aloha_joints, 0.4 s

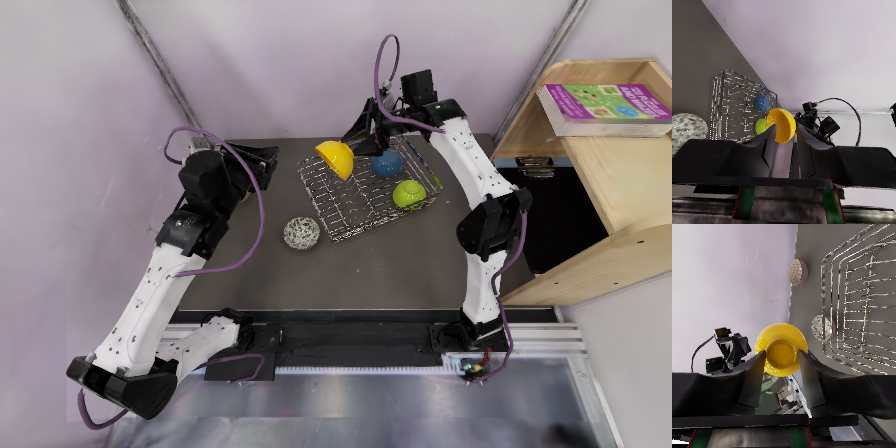R joints 20 121 127 -47 -50 48, 424 4 322, 19 89 -41, 6 -42 -90, 52. L joints -19 57 65 -20 -8 -73, 334 181 382, 96 -18 -22, 14 -34 93, 31. Camera -111 19 854, 49 3 -87, 0 -100 -4
[-0.334, 0.998, 1.133, -0.345, -0.142, -1.276, 0.35, 0.345, 2.105, 2.224, -0.820, -0.876, 0.832, 0.58]

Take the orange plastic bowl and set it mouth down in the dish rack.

[-0.223, 1.078, 1.122, -0.461, -0.212, -1.263, 0.35, 0.316, 2.074, 2.180, -0.901, -0.706, 0.548, 0.38]
